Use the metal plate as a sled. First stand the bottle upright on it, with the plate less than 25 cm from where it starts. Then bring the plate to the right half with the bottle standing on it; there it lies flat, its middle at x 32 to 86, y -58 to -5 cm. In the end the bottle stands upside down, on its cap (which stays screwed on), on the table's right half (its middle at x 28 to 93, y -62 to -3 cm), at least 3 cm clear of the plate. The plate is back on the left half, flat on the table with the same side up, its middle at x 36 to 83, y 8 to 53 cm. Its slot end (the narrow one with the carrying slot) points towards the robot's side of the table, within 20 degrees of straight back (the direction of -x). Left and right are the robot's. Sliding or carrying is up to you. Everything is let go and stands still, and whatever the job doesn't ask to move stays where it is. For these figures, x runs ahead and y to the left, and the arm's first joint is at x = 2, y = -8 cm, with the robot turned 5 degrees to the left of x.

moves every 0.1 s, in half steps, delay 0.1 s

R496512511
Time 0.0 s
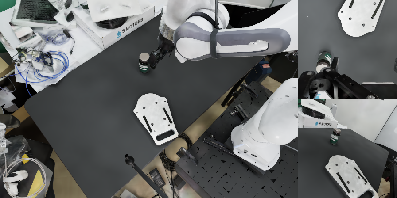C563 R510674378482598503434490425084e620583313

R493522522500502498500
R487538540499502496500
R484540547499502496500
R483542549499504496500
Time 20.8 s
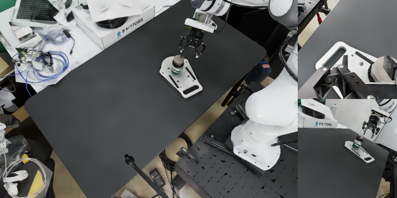C563 R547721419466563430410501544057e610605378

R483498524487514507500
R490498510493508504500
R494496510495506503500
R491498512495506503500
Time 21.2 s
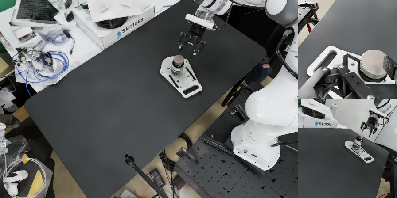C563 R544721423458557429414501551057e612610384

R491500514493508504500
R492500512493508504500
R492498512493506506500
R492498512495506503500
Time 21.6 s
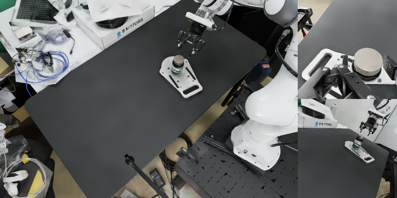C563 R543721426452552429417500556057e613613386

R494500510495506503500e495510507
R497498503
hold
hold
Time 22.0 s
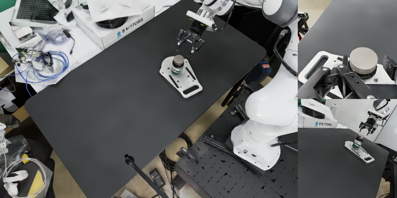C563 R542721427450549429419500558057e613615387

hold
hold
R497504497500498498527
R495508495500498498527
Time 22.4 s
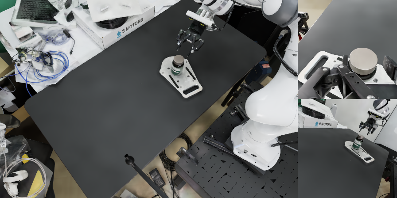C563 R542721427450549429419501558058e613615387

R494512493500498500524
R495514497500500500514
R495522495500500500505
R492530492
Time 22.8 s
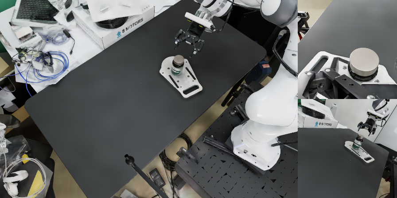C563 R541723426451549429418501557085e612615387

R489542486
R490550484
R491548486
R491540490
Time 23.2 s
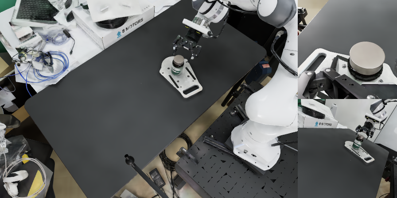C563 R539731423451549428418501557084e611618389

R492530494
R497516497
R497516495
R497516495
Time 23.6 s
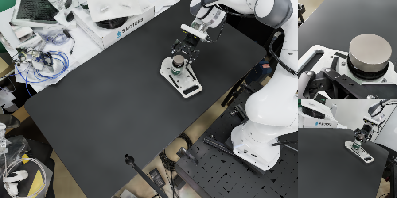C563 R538736421451549428418501558084e610621391

R497520495
R497518497
R497514497
R495516497
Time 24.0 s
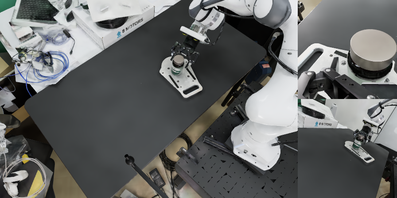C563 R537739420450549429418501558084e610622392

R495516497
R498510498
hold
hold
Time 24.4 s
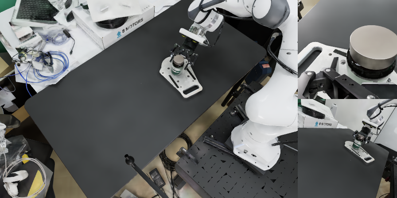C563 R537741420451549429418501558084e610623392

hold
hold
R500500500502500500460
R500500500500500500460
R500498500500500500460
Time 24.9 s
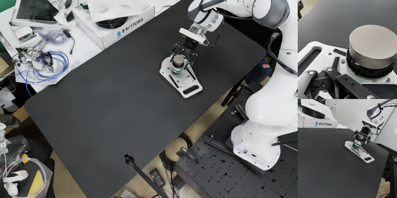C563 R537741420451550429418501557071e610623392

R500498498500500500460
R500486500507500496460
R500474502514500491460
R504462509523500482460
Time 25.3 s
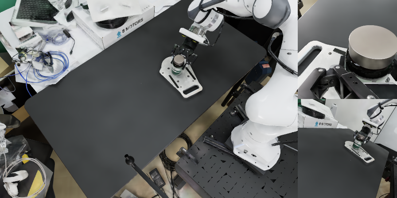C563 R537740420452553430418501557065e609620390

R506462517528500479490
R509478531532500478490
R513490538530500479490
R515502548530500479490
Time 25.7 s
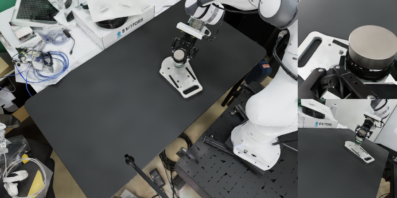C563 R538734427463575446418500557065e605608380

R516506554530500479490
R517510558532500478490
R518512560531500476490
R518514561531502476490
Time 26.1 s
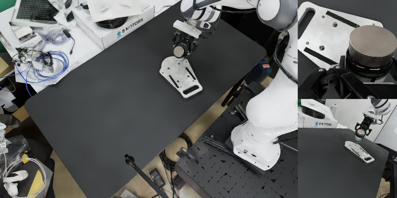C563 R541736438474589463418500557060e601604377

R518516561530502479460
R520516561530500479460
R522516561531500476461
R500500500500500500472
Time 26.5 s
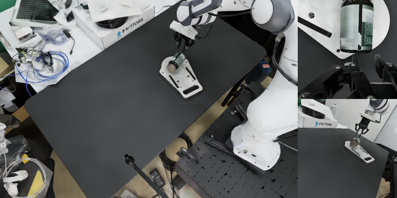C563 R545738451489598484418500557023e597604375

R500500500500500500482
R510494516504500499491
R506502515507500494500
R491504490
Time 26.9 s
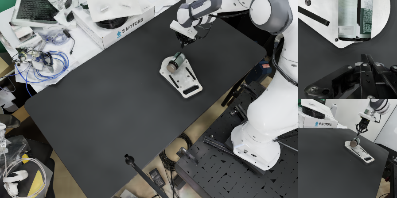C563 R546738453491599487418500557000e596604375

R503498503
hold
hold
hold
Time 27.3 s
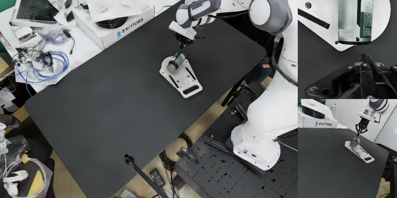C563 R546739453491599487418500557000e596604375

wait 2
R497492495495500503540
R495482487488502509540
R487480470481502515540
R483486455477502516540
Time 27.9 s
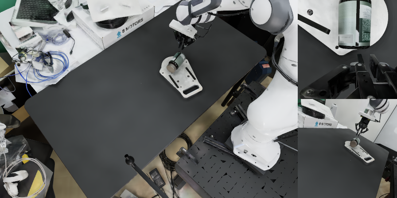C563 R545737450487597481419500558017e597604375

R478496450479500515540
R480500459482500512540
R487502468486502509540
R494500483493500506533
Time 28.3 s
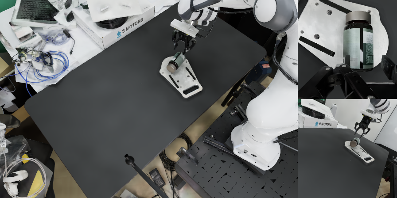C563 R541736441477592467419501558055e599604376

R493498487495500505524
R494500483493502504515
R494500483493500504505
R495500487495500505500
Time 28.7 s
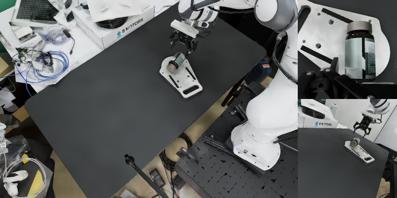C563 R539736438474589462419501559085e600605377

R493500487495502505500
R497500486495500503500
R494502485495500503500
R496500493
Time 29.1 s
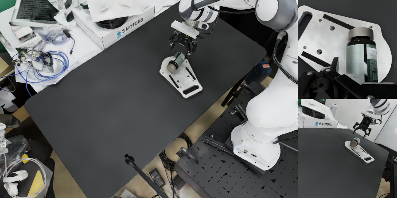C563 R538736435471586459419501559084e601605377

hold
hold
hold
hold
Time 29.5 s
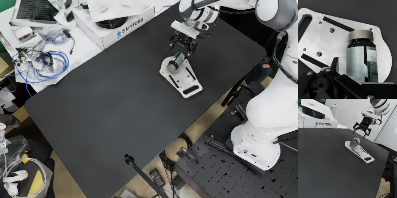C563 R538736434471586458419501559084e601605378

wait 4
R500508500
R500516498
R498524500
R498528500
R498528502502498500500
R498528502
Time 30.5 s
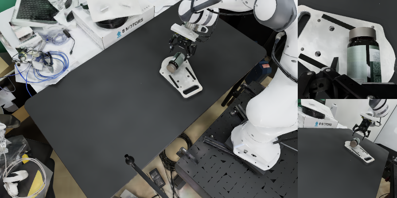C563 R538740434471586458419501559084e601607379

R498526502
R500526502
R500526502
R498522502
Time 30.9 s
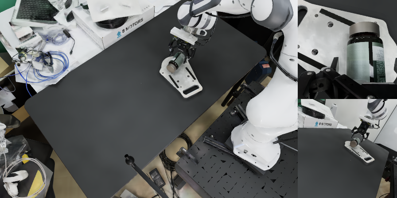C563 R538746434471586458419501559084e600610382

R499518504
R501510504
R500510502
R498512502
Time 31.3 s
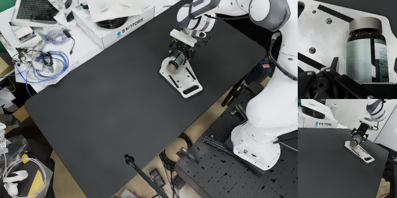C563 R538749434471586459419501559084e600612383

R498516502
R500516502
R500508502
hold
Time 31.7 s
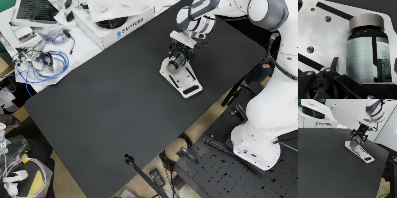C563 R538751434471586458419501559084e600613384

hold
hold
hold
hold
hold
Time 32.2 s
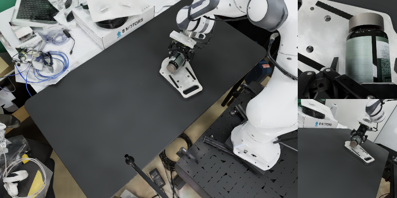C563 R538751434471586459419501559084e599613384

R500500500500500500460
R500500500500500500460
R500500500500500500460
R500498500500500500460
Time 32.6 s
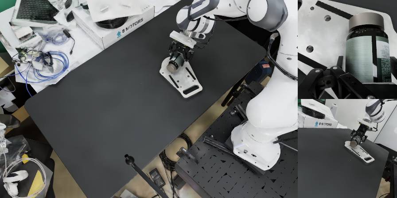C563 R538751434471586459419501558068e599613384

R500480500505500497460
R500462500511500493460
R502444500521500485460
R503442497528500479490
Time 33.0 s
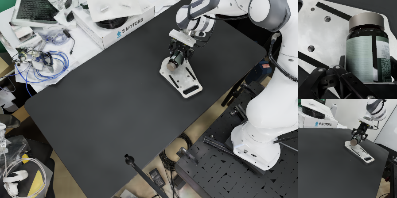C563 R538746435474590464419500558065e598609380

R503454505533500476490
R505464513533502476490
R511476528531502476490
R512482534531500476490
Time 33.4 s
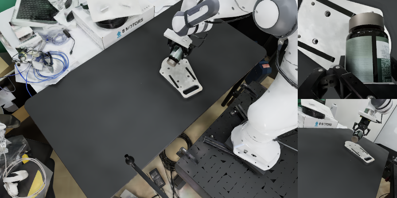C563 R538737437490598485419500559065e594599368

R510488543531500476490
R508490545533500476490
R512494551533500476490
R511496555534502478490
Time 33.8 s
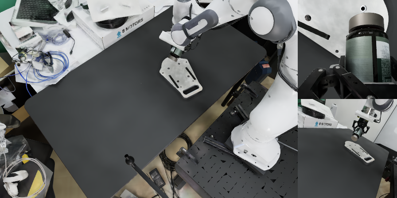C563 R540734447509599511419501558065e588598364

R509500557532502478490
R507500558532500478490
R507498558533500476490
R507498556533500476490
